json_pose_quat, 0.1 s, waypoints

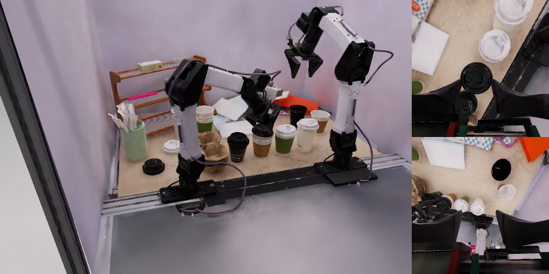R 295 -258 308, 32 12 -94, 15 -99 -7, 85. L 174 -41 145, 30 -60 -74, -90 -45 0, 74. Camera -779 419 675, 85 -20 -49, -23 -97 -1
{"right": {"position": [0.295, -0.258, 0.308], "rotation": [0.049, -0.982, -0.069, -0.169], "gripper": 0.085}, "left": {"position": [0.174, -0.041, 0.145], "rotation": [0.188, 0.794, -0.492, 0.305], "gripper": 0.074}}

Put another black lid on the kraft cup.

{"right": {"position": [0.294, -0.258, 0.307], "rotation": [0.053, -0.981, -0.076, -0.169]}, "left": {"position": [0.176, -0.043, 0.135], "rotation": [0.190, 0.793, -0.486, 0.315], "gripper": 0.073}}
